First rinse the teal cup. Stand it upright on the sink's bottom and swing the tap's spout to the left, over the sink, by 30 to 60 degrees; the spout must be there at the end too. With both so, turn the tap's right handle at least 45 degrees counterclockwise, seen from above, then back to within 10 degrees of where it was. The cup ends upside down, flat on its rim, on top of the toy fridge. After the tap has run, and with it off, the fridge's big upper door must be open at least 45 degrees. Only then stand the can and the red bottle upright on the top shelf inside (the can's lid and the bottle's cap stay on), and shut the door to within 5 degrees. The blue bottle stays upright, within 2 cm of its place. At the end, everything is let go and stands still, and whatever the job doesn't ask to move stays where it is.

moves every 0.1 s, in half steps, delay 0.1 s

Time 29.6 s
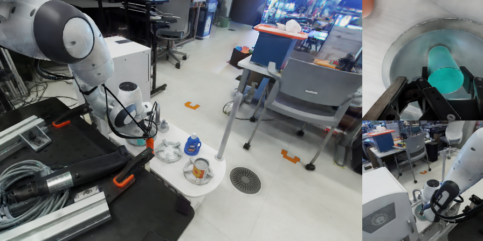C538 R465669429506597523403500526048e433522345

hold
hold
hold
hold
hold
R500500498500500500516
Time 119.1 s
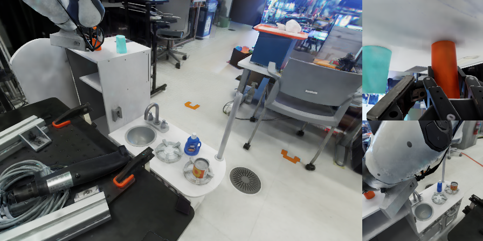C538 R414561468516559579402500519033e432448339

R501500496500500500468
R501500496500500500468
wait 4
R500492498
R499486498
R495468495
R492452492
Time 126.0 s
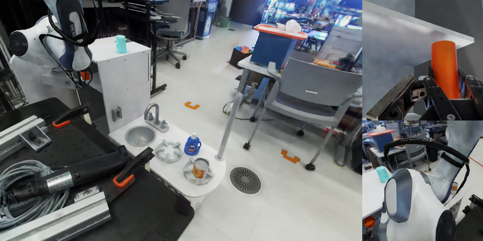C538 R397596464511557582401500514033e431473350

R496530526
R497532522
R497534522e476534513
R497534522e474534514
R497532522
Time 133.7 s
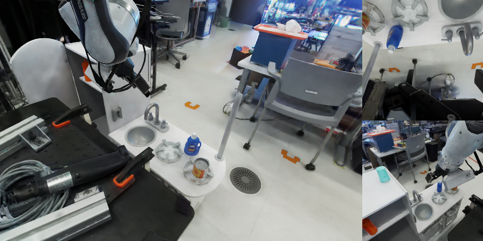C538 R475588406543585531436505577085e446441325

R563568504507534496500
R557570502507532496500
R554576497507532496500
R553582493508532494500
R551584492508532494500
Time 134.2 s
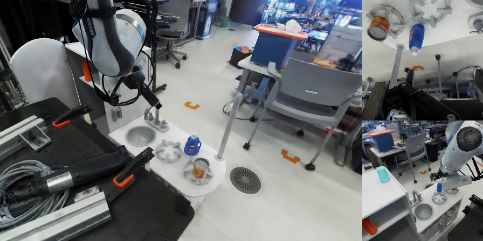C538 R489596400554581522454507589085e450447327

R551588492508532492500
R551590492508532492500
R550590492508532492500
R550592490508534492500
R550594490509534490500
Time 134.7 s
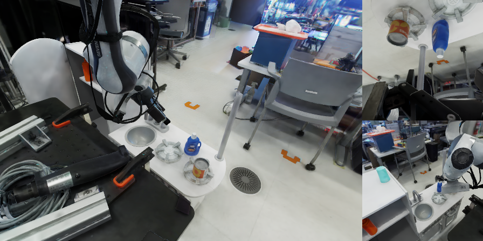C538 R500607391565576510475508596085e454456331

R550594492509532490500
R550596492509532490500e532606519
R550598490509534490500e533612515
R548598490508534492500
R549600488510536492500
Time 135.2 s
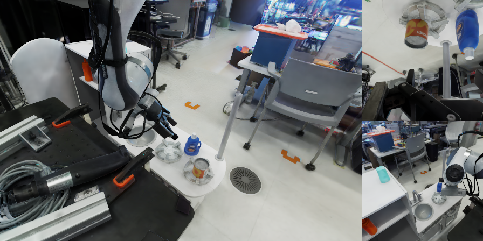C538 R511618383573568498496508600085e457468334

R549602486510536492500
R547598487510534492500
R533584498507526496500
R529578501507522496500e523596491
R524570504507520498500e521588489
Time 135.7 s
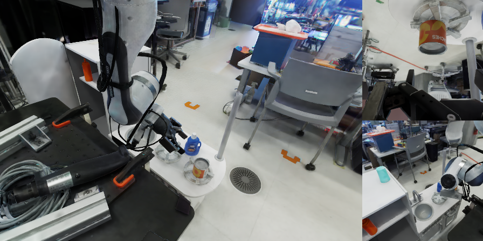C538 R520628376576563485515505599085e461481335

R520568503509520498500
R516564504508518500500
R511560505508516500500
R506556508508514502500
R504552509508512502500
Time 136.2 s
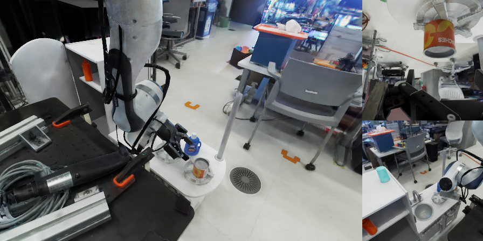C538 R526633373577560479524503597085e463489334

R502550509508512502500
R502550507506512501500e515560483
R500548506506512501500e517560482
R498546510505510503500
R497542514505506503500
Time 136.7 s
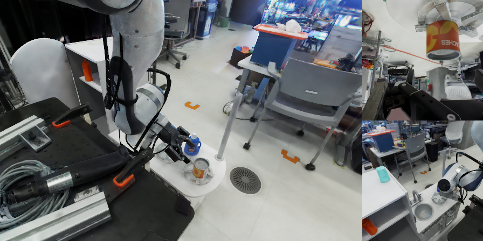C538 R527636372577558475529502596085e464493333

R496538517505504503500
R495534519505502503500
R493534519505500505500
R496530516
R501522511
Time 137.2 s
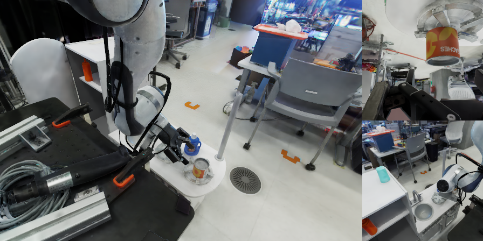C538 R526638373576560474531501595085e464496332

R507512506
R505504505
R503498505
R499496504
R497496503
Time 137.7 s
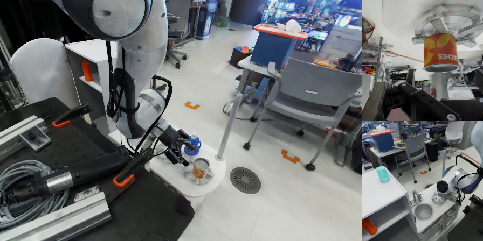C538 R527641373576560475531500595085e465499331

R496496501
R498496500
R498496500
R498496500
R498496500
R498496500
R498496500
R503502497
R509508496
R525526492
R540542489
R551554486
R553560487
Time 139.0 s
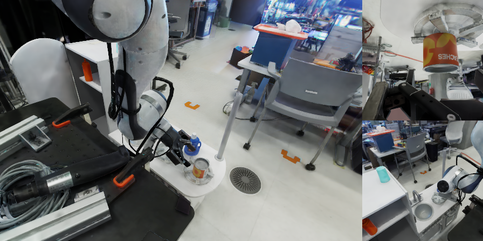C538 R530642373576560475530501595085e465500331

R549558488
R539548493
R533540498
R529534501
R529530501
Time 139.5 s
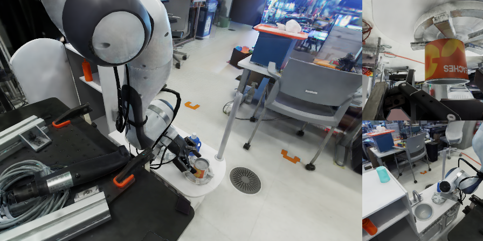C538 R536648370576560475531501595085e466508328

R527530499
R526530496
R526530494
R526530494
R521526497
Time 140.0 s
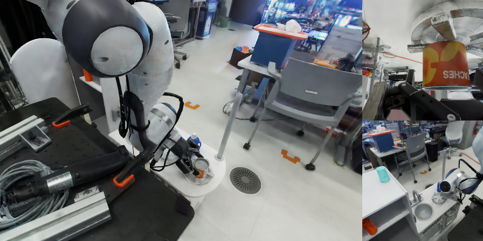C538 R539651370576560475530501595085e466511328

R517522498
R513518499
R510516501
R508514500
R509514498
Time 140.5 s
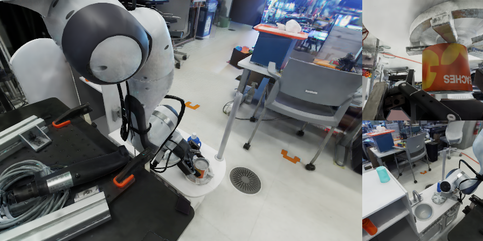C538 R540652370576560475531501595085e466514327

R505510497
R504506499
hold
hold
hold
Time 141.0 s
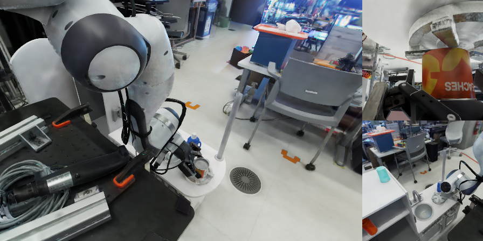C538 R541654369576561475531500595085e465516326

R498498501
R496498501
R496498499
R496498499
R496498499
R496498499
R496498499
R496498499500500500460
R496498499500500500460
R496498499500502500460
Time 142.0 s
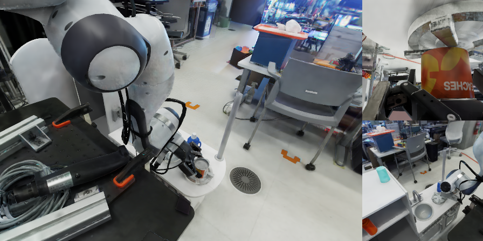C538 R542654369576561475531500595077e465516326

R498498500500502500460
R498498500500502500460
R498498500500502500460
R498498500500502500460
hold
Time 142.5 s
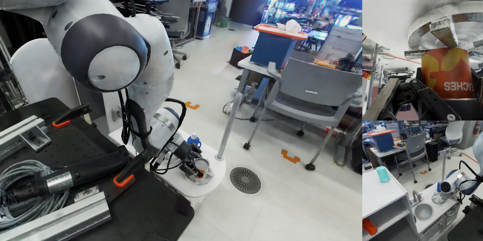C538 R541654370576561475531500595063e465516326

hold
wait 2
R501488496
R501478494
R501452496
R499426498
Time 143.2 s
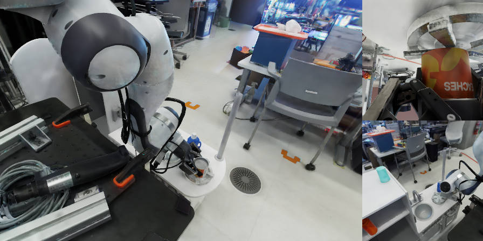C538 R541654370576561476531500595063e466514326

R483396508500496498490
R469374517500492500490
R450360526500488500490
R436352531500482500490
R429350536499480498490
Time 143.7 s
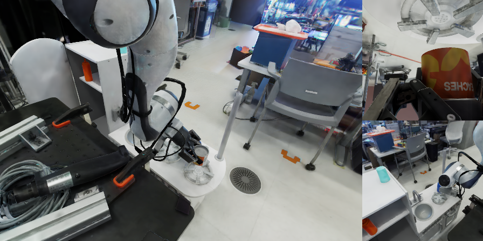C538 R538638376576561479527500596063e467498329

R427350535499478496490
R427350535499478496490
R430352534499478496490
R433352535501478496490
R435352535501476496490e468368473
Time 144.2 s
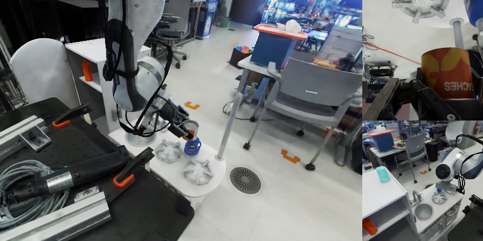C538 R524614386578562488515500599063e463474330

R437352536499476496490e465374468
R439354538499476498490
R437362538497474497490
R436368533497474497490
R425384528496472499490
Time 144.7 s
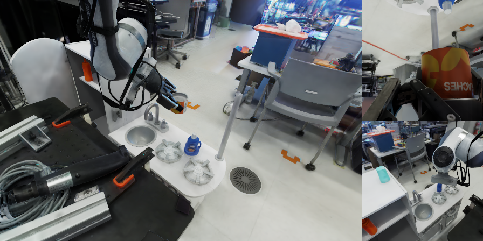C538 R511589397579561500500499600063e456454327

R415396526498470500490
R412418523498468501490
R412434521498466500490
R425448518498468500490
R423462520500468500490
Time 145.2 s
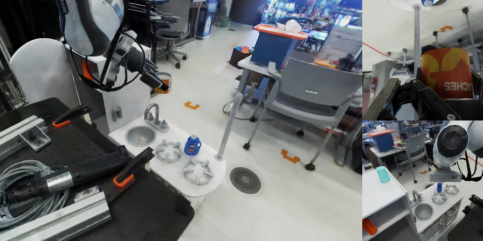C538 R494574402578561513483500599063e448440323

R420470521500466500490
R418474522500464500490
R414478522502464499490
R412480523502464499490
R408482522504464501490
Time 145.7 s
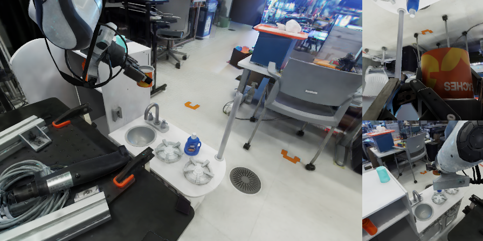C538 R478571405574561528464502593063e443435321

R433484518504474501490
R433484518506474501490
R429484521506470501490
R416486524506466501490
R435486519506474501490
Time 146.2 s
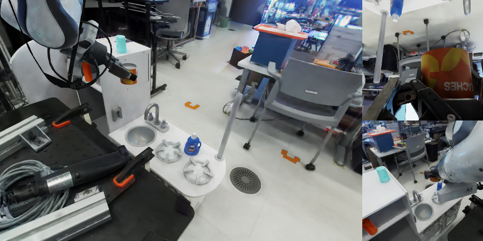C538 R463571408568561541447502585063e439432321

R431484520504474501490e492488490
R426484523504472501490e492488490
R415484526504468501490
R439486520504476501490
R437486519504474501490
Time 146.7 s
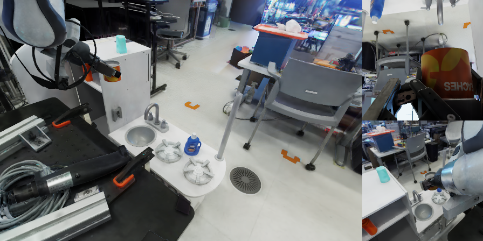C538 R448571410560561552434502575063e437431321

R431486522504470501490
R416484524504466501490
R435486521504474501490
R431486522504474501490e499496496
R423486526504470501490e502500499
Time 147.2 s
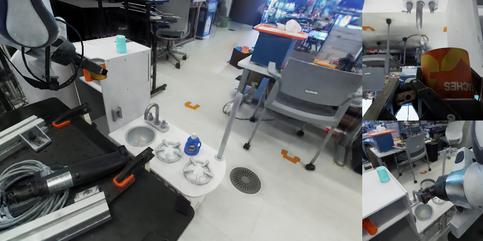C538 R434571412551561561422501563063e435431321

R415490528501466502490
R414506536501464502490
R418520545500462502490
R426530549500464502490
R446530544500474502490
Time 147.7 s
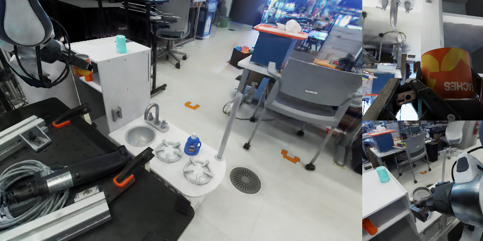C538 R419570415538560571411501546063e435432322

R456534551499478504490
R464534553499478504490
R468536554500480502490
R475536551498482501490
R478534546498484501490e523546531
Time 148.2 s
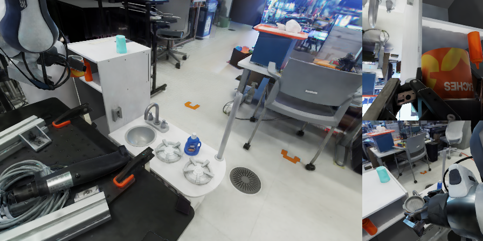C538 R411574420528559575406501535063e437436326

R481530543497486503490
R484528539497488503490
R486526538500488502490
R489524536500488502490
R489524534500488502490
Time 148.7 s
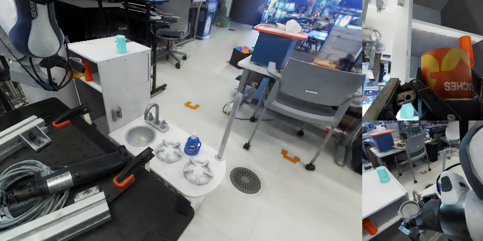C538 R408577423523560577404501529063e439440329

R492520531498492501490
R495516528498494501490
R497514526
R500512525
R500512523
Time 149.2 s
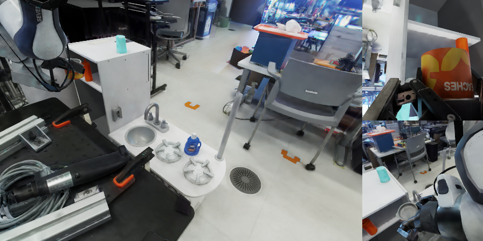C538 R406578424522560577404501527063e440443331

R500510523
R499510520
R498508514
R498506508
hold
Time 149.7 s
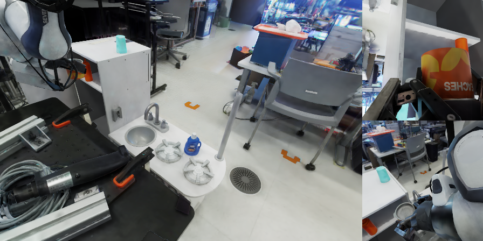C538 R407580427520561577403500525063e440444332

hold
R500496498
R500496498
R500496498
R500496498
R500496498
R500496498
R500496498
R500496498
R499500504
R499504512502498500490
R494520533
R490534555500496500490
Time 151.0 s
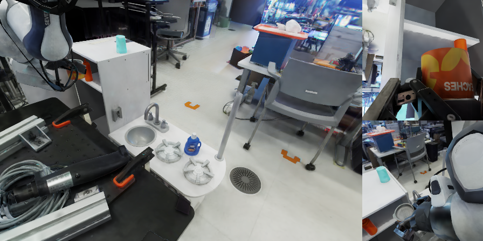C538 R406580428519560577403500524063e441446333

R483554574500494502490
R479568583498492501490
R483568574498494501490
R489574576
R492576579498502501490
